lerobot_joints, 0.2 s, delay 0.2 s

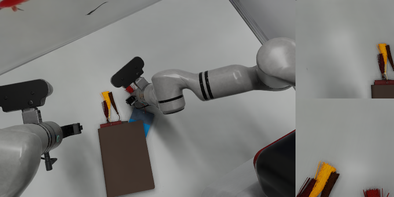R joints 95 125 -154 -36 65 52 64, 408 92 13, 39 11 -91, 27 -96 0, 10. L joints -32 -65 94 102 105 97 -199, 352 300 191, 23 -8 -97, -31 -95 0, 21. Camera 169 172 806, 24 -13 -96, -48 -88 0
{"right_j1.pos": 94.5, "right_j2.pos": 125.2, "right_j3.pos": -154.0, "right_j4.pos": -35.8, "right_j5.pos": 64.7, "right_j6.pos": 51.6, "right_j7.pos": 63.7, "right_grip.pos": 15, "left_j1.pos": -31.6, "left_j2.pos": -64.5, "left_j3.pos": 93.7, "left_j4.pos": 102.3, "left_j5.pos": 105.0, "left_j6.pos": 97.2, "left_j7.pos": -199.2, "left_grip.pos": 33}

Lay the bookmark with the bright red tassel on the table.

{"right_j1.pos": 94.4, "right_j2.pos": 125.4, "right_j3.pos": -154.2, "right_j4.pos": -35.6, "right_j5.pos": 64.3, "right_j6.pos": 51.3, "right_j7.pos": 64.1, "right_grip.pos": 0, "left_j1.pos": -31.6, "left_j2.pos": -64.5, "left_j3.pos": 93.7, "left_j4.pos": 102.3, "left_j5.pos": 105.0, "left_j6.pos": 97.2, "left_j7.pos": -199.2, "left_grip.pos": 34}
